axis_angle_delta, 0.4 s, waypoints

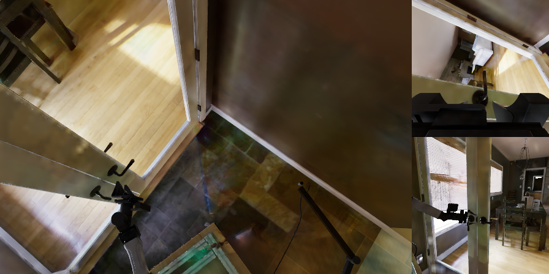R 405 407 228, 93 33 -16, -2 -37 -93, 62. Camera 400 -12 1663, 25 9 -96, 35 -94 1

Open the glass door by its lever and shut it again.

position: -1.4 -0.5 -1.1; rotation: 0.15 -0.15 -0.98 1.5; gripper: 6.1
